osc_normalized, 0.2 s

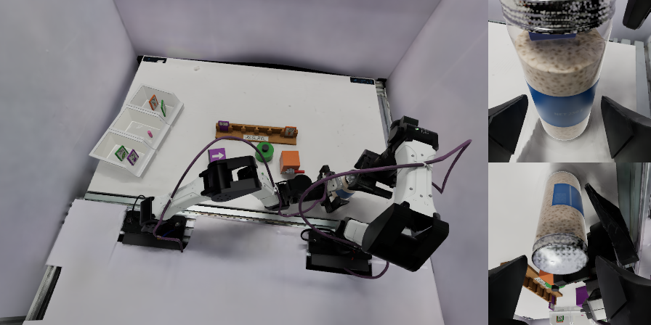R 180 -324 154, -1 0 -100, -95 32 1, 75. L 180 -315 50, 28 -96 0, -96 -28 0, 83. Camera -198 5 891, 47 3 -88, 11 -99 2

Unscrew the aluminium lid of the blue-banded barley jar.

[0.001, -0.001, -0.002, 0.000, 0.000, 0.000, -0.77, -0.004, -0.001, 0.000, 0.000, 0.000, 0.000, -1.00]
